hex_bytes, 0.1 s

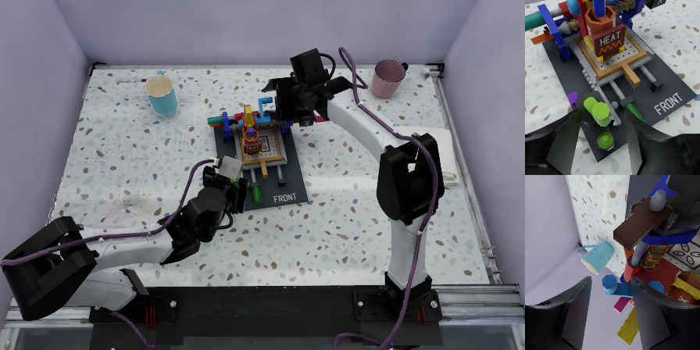R 17 783 646, -37 74 56, 12 64 -76, 49. L -67 841 442, 33 28 90, 94 2 -35, 50. Camera 949, 0 88 48, 100 0 0

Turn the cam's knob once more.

82D8157A18008008006BF8277F77A57F78077FC6CF
